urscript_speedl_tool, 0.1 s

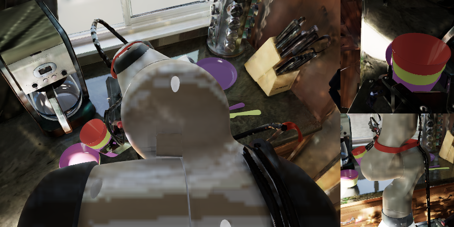R -194 657 394, -74 65 -18, -23 0 97, 75. Camera 1007, 0 80 60, 100 0 0

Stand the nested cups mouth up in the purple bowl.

speedl(in_tool([0.065, 0.000, 0.083, 0.00, 0.38, 0.01]), a=5)
rq_move(154)
